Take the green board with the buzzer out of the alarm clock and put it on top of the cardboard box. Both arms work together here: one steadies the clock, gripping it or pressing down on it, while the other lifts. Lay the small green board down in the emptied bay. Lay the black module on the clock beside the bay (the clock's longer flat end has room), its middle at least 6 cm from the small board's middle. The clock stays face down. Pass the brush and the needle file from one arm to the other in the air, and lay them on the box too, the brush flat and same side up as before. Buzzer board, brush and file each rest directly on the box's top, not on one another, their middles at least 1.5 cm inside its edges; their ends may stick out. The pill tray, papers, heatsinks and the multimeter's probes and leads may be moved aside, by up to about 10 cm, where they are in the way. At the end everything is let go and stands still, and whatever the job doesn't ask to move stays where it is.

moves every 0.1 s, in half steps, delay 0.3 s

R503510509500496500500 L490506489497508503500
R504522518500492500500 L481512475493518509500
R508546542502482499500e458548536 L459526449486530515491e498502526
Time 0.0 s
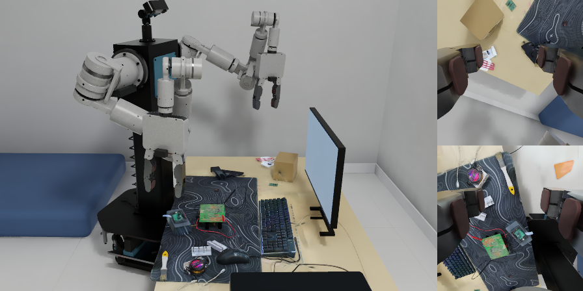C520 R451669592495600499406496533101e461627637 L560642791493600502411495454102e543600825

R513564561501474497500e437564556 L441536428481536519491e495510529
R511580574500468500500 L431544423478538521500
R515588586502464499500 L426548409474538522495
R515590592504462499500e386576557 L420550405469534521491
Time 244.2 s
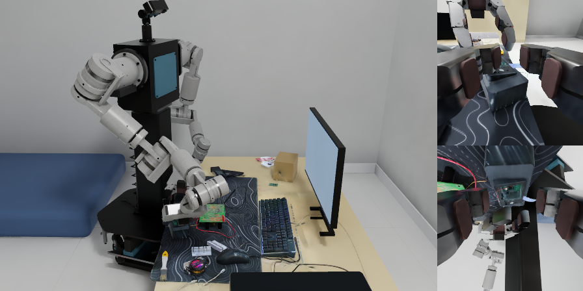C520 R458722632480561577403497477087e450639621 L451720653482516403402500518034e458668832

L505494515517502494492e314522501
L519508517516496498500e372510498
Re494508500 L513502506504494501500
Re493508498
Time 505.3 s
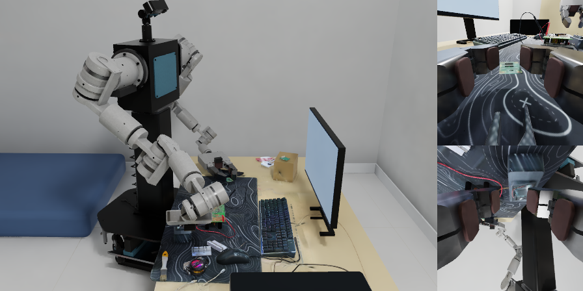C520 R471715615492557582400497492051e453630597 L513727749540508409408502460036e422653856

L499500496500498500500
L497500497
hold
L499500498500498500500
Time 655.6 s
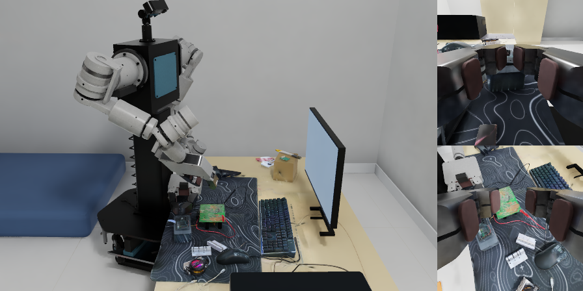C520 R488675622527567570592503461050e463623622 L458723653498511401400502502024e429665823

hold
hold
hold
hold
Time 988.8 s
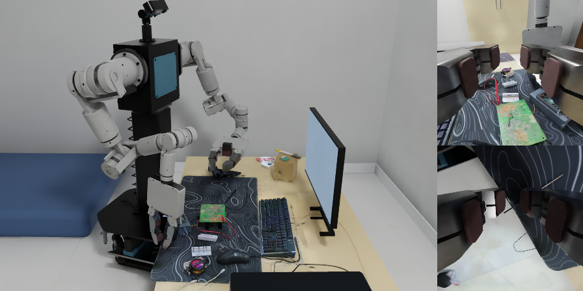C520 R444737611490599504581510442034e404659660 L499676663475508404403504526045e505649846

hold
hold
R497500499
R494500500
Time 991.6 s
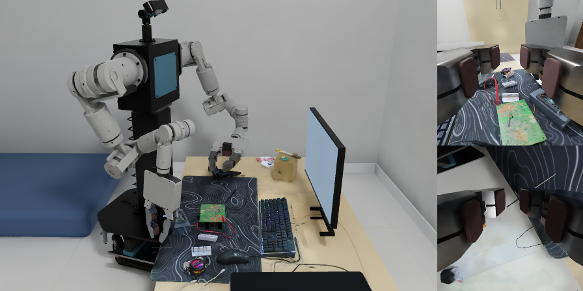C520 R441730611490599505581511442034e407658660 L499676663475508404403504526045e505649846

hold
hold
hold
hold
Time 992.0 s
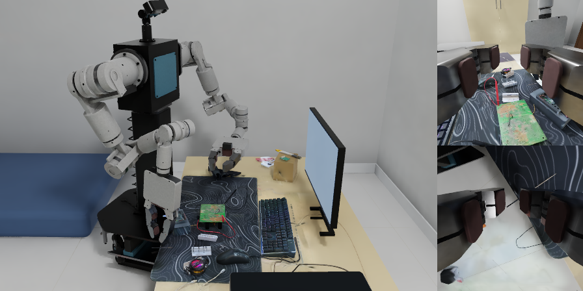C520 R441730611490599505581511442034e407658660 L499676663475508404403504526046e505649846

hold
hold
hold
hold
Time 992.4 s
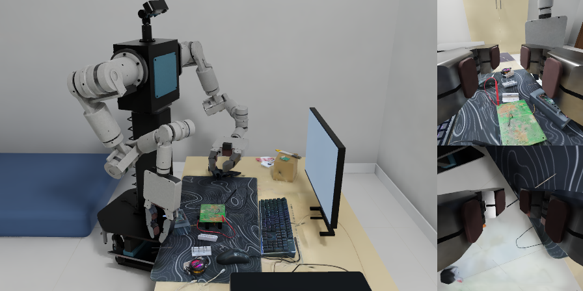C520 R441730611490599505581511442034e407658660 L499676663475508404403504526045e505649846

hold
hold
hold
hold
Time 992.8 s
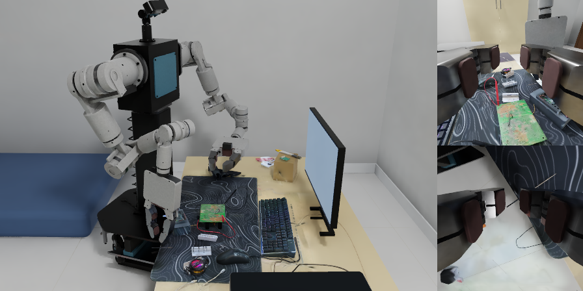C520 R441730611490599505581511442034e407658660 L499676663475508404403504526046e505649846

hold
hold
hold
hold
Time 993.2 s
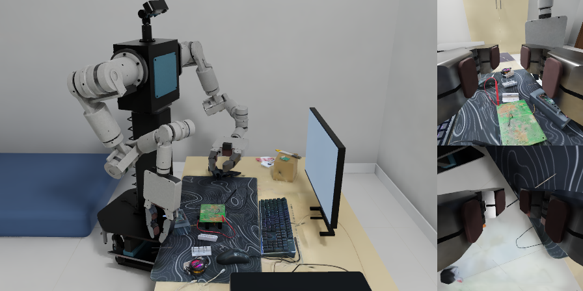C520 R441730611490599505581511442034e407658660 L499676663475508404403504526045e505649846

hold
hold
hold
hold
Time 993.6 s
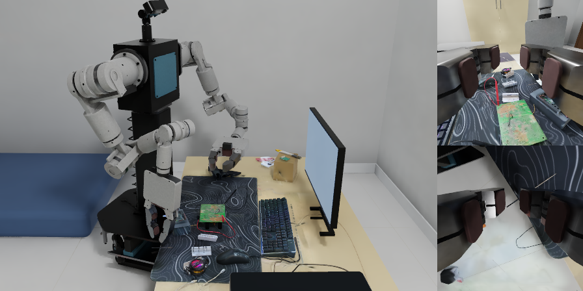C520 R441730611490599505581511442034e407658660 L499676663475508404403504526045e505649846

hold
hold
hold
hold
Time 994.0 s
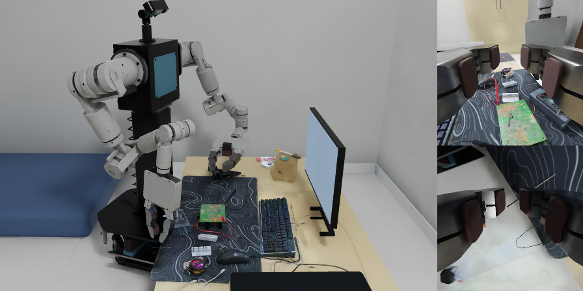C520 R441730611490599505581511442034e407658660 L499676663475508404403504526045e505649846

hold
hold
hold
hold
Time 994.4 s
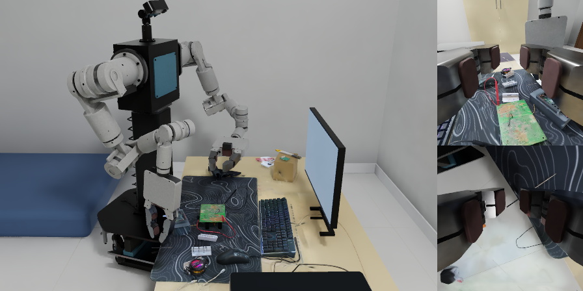C520 R441730611490599505581511442034e407658660 L499676663475508404403504526045e505649846

hold
hold
hold
hold
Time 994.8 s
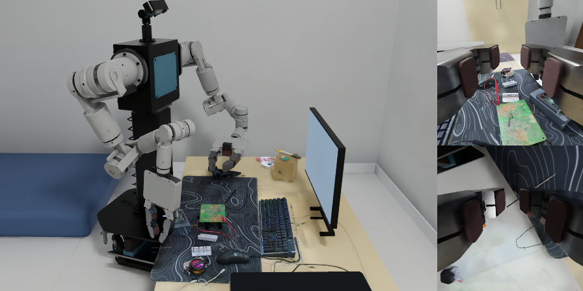C520 R441730611490599505581511442034e407658660 L499676663475508404403504526045e505649846

hold
hold
hold
hold
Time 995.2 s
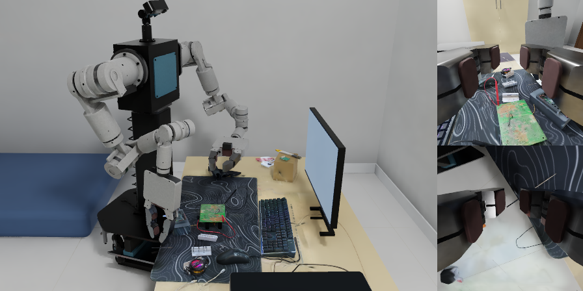C520 R441730611490599505581511442034e407658660 L499676663475508404403504526045e505649846

hold
hold
hold
hold
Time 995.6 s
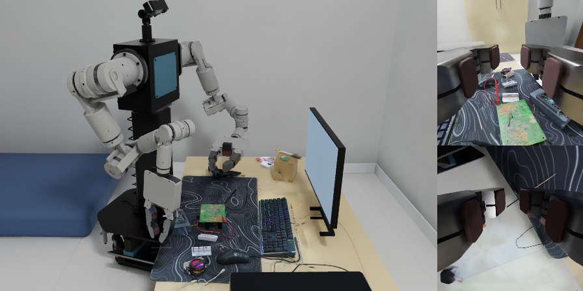C520 R441730611490599505581511442034e407658660 L499676663475508404403504526046e505649846

hold
hold
hold
hold
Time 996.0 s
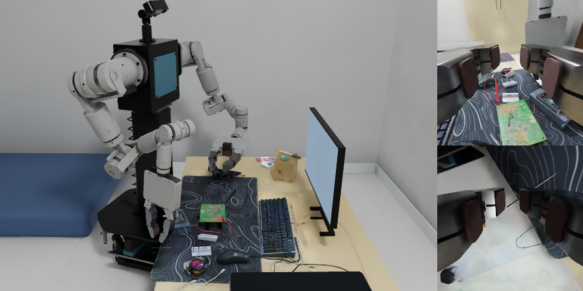C520 R441730611490599505581511442034e407658660 L499676663475508404403504526045e505649846

hold
hold
hold
hold
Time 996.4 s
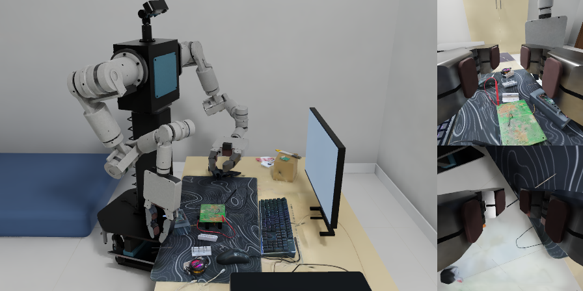C520 R441730611490599505581511442034e407658660 L499676663475508404403504526046e505649846

hold
hold
hold
hold
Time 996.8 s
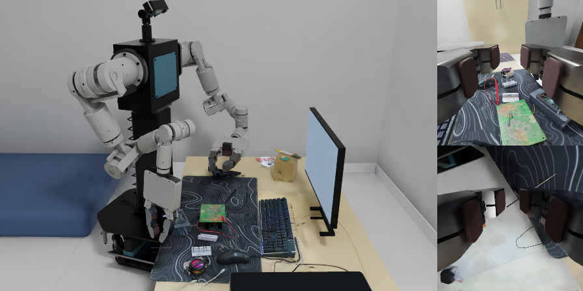C520 R441730611490599505581511442034e407658660 L499676663475508404403504526045e505649846

hold
hold
hold
hold
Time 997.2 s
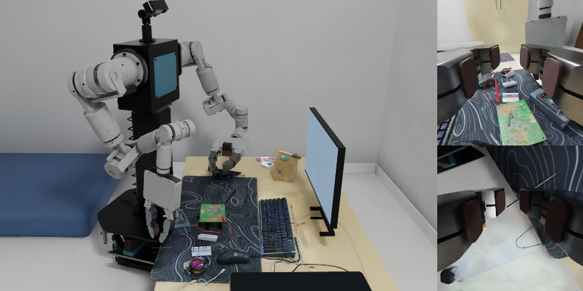C520 R441730611490599505581511442034e407658660 L499676663475508404403504526045e505649846

hold
hold
hold
hold
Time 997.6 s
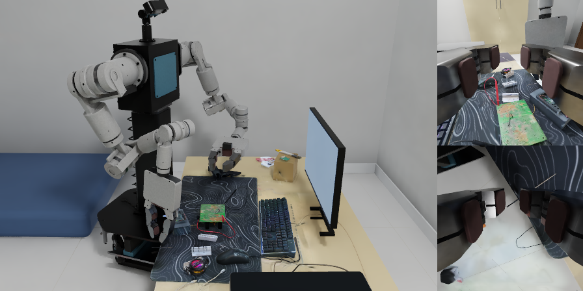C520 R441730611490599505581511442034e407658660 L499676663475508404403504526045e505649846

hold
hold
hold
hold
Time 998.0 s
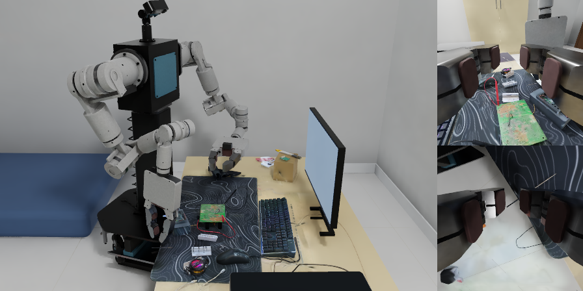C520 R441730611490599505581511442034e407658660 L499676663475508404403504526045e505649846

hold
hold
hold
hold
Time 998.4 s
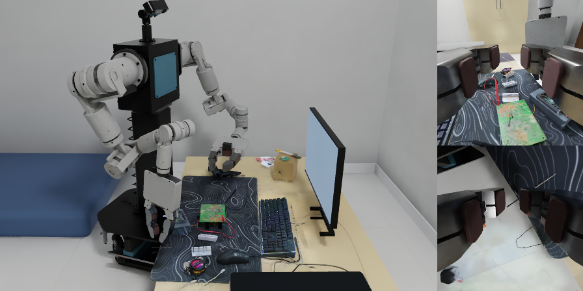C520 R441730611490599505581511442034e407658660 L499676663475508404403504526046e505649846

hold
hold
hold
hold
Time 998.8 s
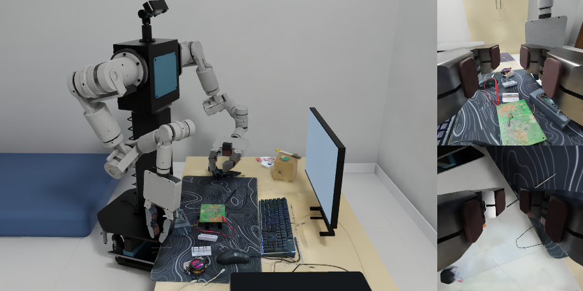C520 R441730611490599505581511442034e407658660 L499676663475508404403504526045e505649846

hold
hold
hold
hold
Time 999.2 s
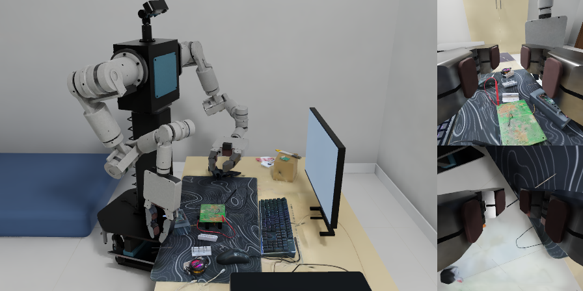C520 R441730611490599505581511442034e407658660 L499676663475508404403504526046e505649846

hold
hold
hold
hold
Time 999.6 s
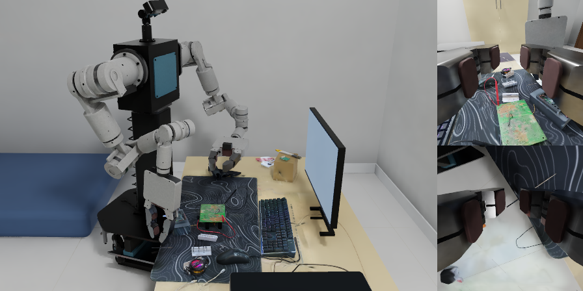C520 R441730611490599505581511442034e407658660 L499676663475508404403504526045e505649846

hold
hold
hold
hold
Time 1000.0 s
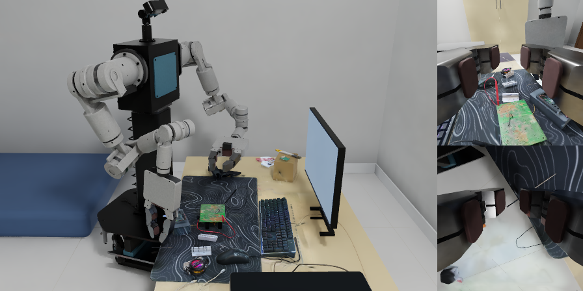C520 R441730611490599505581511442034e407658660 L499676663475508404403504526046e505649846

hold
hold
hold
hold
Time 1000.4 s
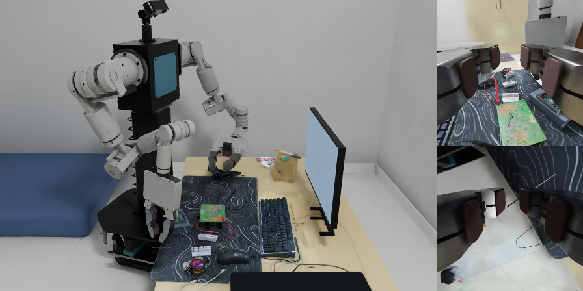C520 R441730611490599505581511442034e407658660 L499676663475508404403504526045e505649846

hold
hold
hold
hold
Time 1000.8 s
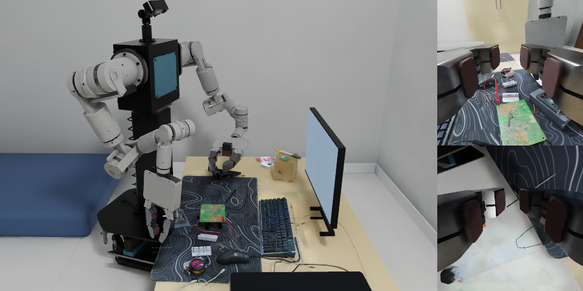C520 R441730611490599505581511442034e407658660 L499676663475508404403504526046e505649846

hold
hold
hold
hold
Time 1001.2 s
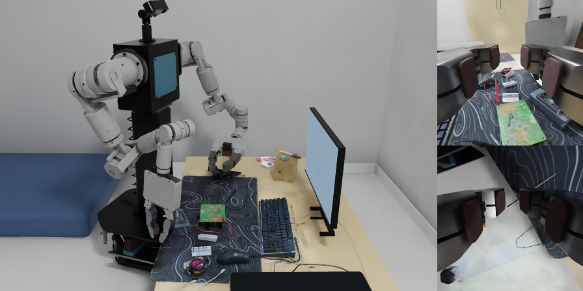C520 R441730611490599505581511442034e407658660 L499676663475508404403504526045e505649846

hold
hold
hold
hold
